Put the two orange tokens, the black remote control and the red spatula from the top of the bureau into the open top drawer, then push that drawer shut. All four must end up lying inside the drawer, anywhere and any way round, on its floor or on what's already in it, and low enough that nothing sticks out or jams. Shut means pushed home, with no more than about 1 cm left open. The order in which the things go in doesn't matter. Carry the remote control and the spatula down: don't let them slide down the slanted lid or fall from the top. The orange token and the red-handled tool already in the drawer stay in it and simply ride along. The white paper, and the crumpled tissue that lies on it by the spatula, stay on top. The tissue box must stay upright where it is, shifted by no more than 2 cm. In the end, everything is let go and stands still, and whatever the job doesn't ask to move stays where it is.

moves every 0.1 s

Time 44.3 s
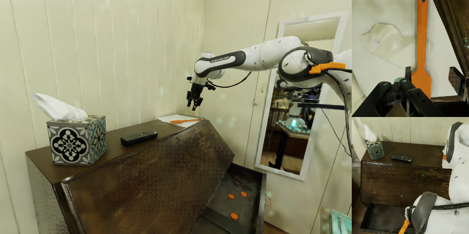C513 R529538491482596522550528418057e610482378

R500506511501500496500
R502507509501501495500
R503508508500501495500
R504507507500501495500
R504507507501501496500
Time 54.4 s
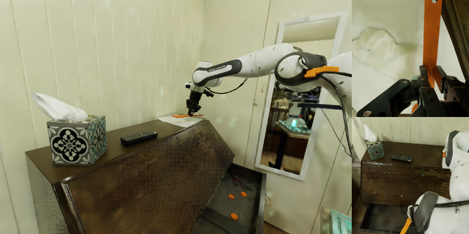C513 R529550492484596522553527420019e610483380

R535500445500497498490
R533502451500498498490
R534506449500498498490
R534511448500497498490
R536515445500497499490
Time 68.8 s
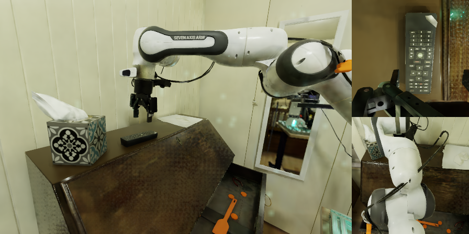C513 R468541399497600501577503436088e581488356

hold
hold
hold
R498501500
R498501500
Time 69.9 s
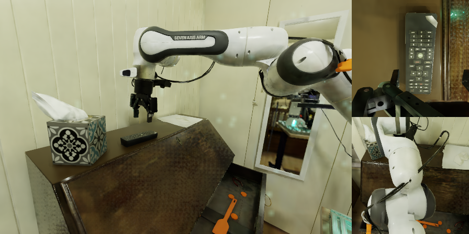C513 R468542399497600501577503436088e581488356

R494534505
R492539505498502499500
R492539506
R493533505
R494526504
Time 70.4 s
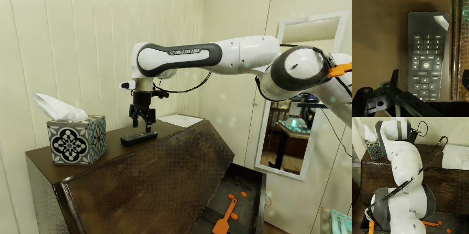C513 R467554400498600499577501436088e580491357

R496520503500501499500e494511502
R497516502e495510501
R497514502
R496514502
R497514503
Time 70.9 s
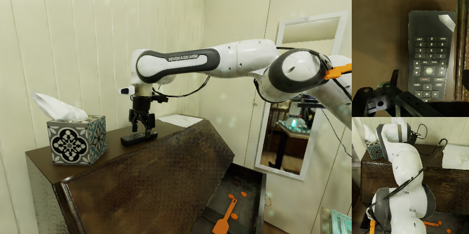C513 R466559400499600498577500436088e579493358

R497515503
R498514503
R498511503
R498508503
R498505503
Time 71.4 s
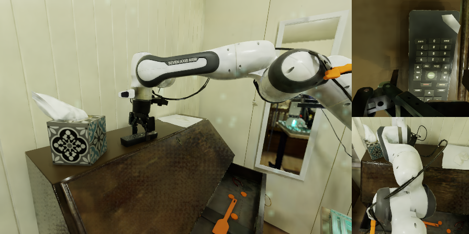C513 R466562400499600498577500436088e579493358

R497504503
R497503503
R497503503
R497503503
R497502503
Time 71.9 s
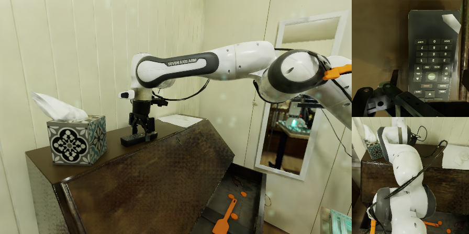C513 R466562400499600498576499435088e579493359

R498500504
R498499503
R498499502
hold
hold
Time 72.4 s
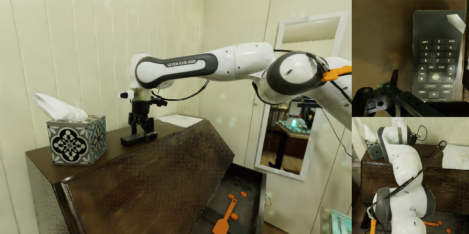C513 R465562401498600499576501435088e578494358

hold
R502500500
R503500500
R503499499
R503499499
R502499499
R502499499
R502499499499500499460
R502499499499500499460
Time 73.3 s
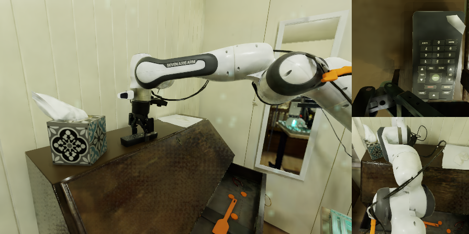C513 R466563401499600499576500435085e578494358

R501499499499500500460
R499500499500500500460
R499501499500500500460
R499501499500500500460
R499501500500500500460
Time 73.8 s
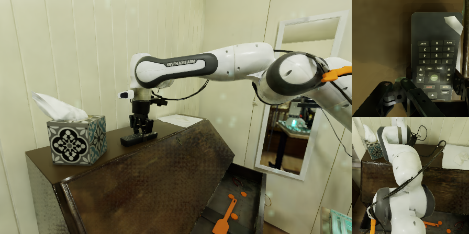C513 R466562401499600499576500435055e578494358

R499501500500500500460
R499501500500500500460
hold
hold
hold
hold
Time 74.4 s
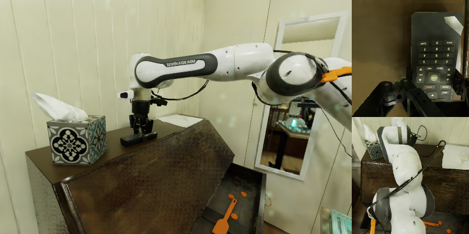C513 R466562401499600499576500435055e578495358

R502491499
R503480498
R505468498
R507458498
R507465498
R506475498
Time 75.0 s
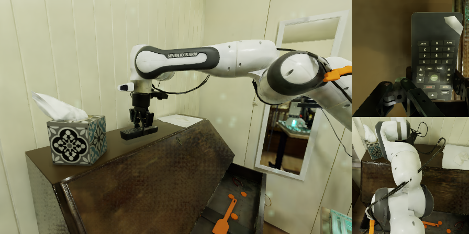C513 R466554401500600499575500434055e578494357

R505485497
R504492497
R504493497
R504493498
R504493498
R504494498
